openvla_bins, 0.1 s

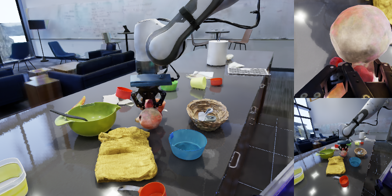R 9 59 762, 4 93 37, -100 4 2, 33. Camera 399, -4 -93 -37

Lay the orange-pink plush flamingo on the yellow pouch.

128 126 127 128 128 128 0
